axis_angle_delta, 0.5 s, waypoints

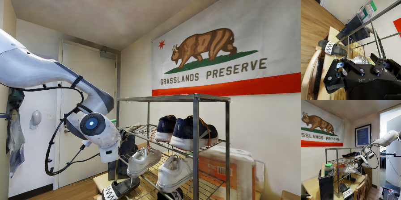R 564 78 358, 57 64 -51, 68 -3 73, 88. Camera 264 -516 594, 65 76 3, 76 -65 2

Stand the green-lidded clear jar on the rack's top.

position: 0.5 16.0 4.4; rotation: -0.80 -0.05 0.59 36.8
